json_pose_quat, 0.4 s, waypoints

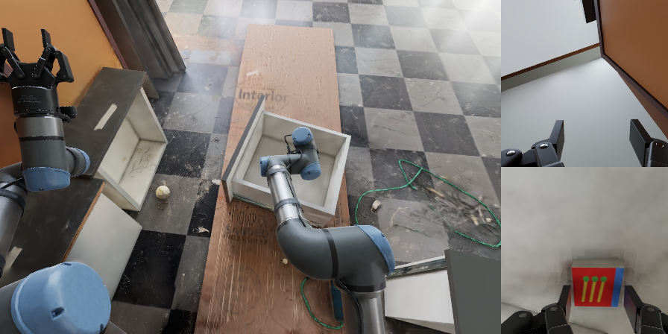R 872 -315 48, 9 -37 -93, 97 24 0, 51. L 695 437 779, 82 18 55, -31 94 16, 61. Camera 256 -72 1091, 49 5 -87, 11 -99 0
{"right": {"position": [0.872, -0.315, 0.048], "rotation": [0.152, 0.604, 0.773, -0.119], "gripper": 0.051}, "left": {"position": [0.695, 0.437, 0.779], "rotation": [0.861, -0.006, 0.476, 0.179], "gripper": 0.061}}

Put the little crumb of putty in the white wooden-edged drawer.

{"right": {"position": [0.868, -0.314, 0.068], "rotation": [0.147, 0.604, 0.774, -0.119], "gripper": 0.058}, "left": {"rotation": [0.861, -0.007, 0.476, 0.179], "gripper": 0.060}}
